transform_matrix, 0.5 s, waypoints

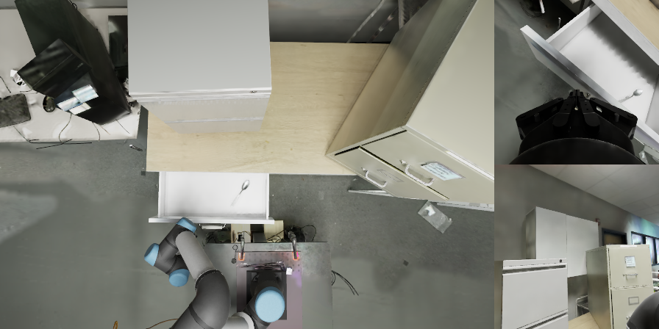R 244 371 -15, 49 5 -87, 56 -78 27, 1. Camera 473 91 1502, 6 0 -100, -1 -100 0
matrix: 0.668 0.562 0.488 0.244 0.620 -0.783 0.052 0.371 0.411 0.268 -0.871 -0.015; gripper: 0.001

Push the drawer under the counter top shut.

matrix: 0.728 0.503 0.465 0.256 0.536 -0.841 0.071 0.377 0.427 0.198 -0.882 -0.077; gripper: 0.000
